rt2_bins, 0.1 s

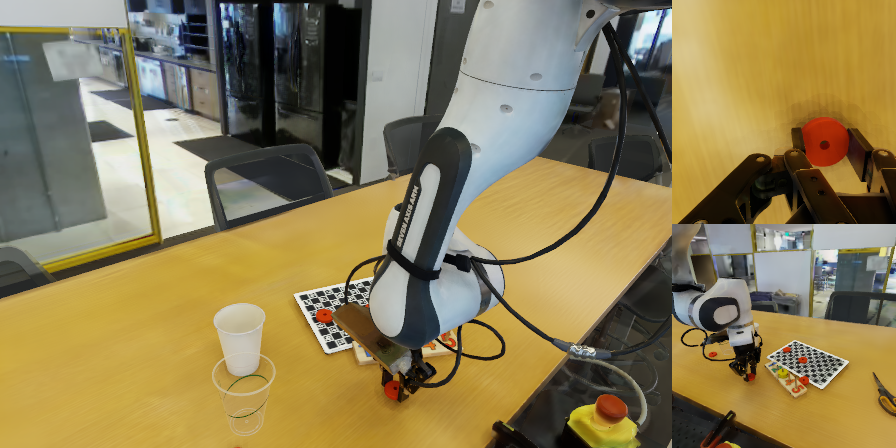R 393 -50 22, 1 -2 -100, 98 -19 2, 37. Camera 105 450 593, 60 -68 -42, -74 -68 4

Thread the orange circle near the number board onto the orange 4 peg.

0 130 118 133 127 127 128 255
